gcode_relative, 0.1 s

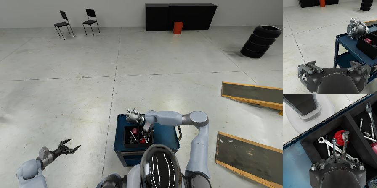R 410 -5 57, -12 6 -99, 50 87 -1, 7. L 305 574 229, 71 -39 -59, -48 -88 1, 103. Camera -44 59 1158, 68 -1 -74, -2 -100 -1

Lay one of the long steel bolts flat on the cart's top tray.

T1 G91 G1 X0.4 Y-3.4 Z22.1 A0.0 B0.0 C0.0 S0.0
